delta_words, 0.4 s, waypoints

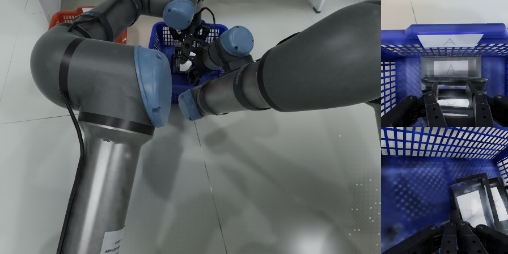R 7 673 729, -39 79 48, 26 -40 88, 1. L 7 646 847, 1 98 22, 100 1 -5, 44. Camera 703, 1 80 60, 100 -2 0

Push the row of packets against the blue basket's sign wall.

R left 2 down 4 away 2 tipaway 0 close 1 L close 1
